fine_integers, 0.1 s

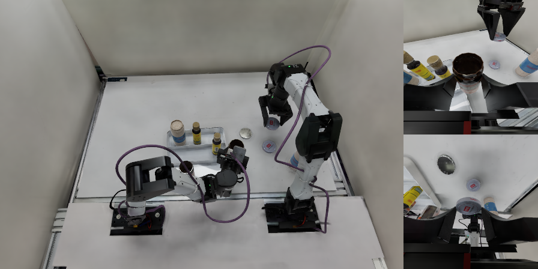R 330 -257 155, 0 3 -100, 5 -100 -3, 62. L 211 -90 139, 93 -35 -5, -35 -94 -1, 61. Camera -189 35 950, 51 1 -86, -2 -100 -2
33046,-25696,15475,-31115,-744,-63,6167,21115,-9009,13886,20762,-3872,19861,6136

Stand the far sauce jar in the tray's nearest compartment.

34765,-28148,11804,-31280,1215,61,2040,19285,-5511,14889,21151,-3522,19905,2072
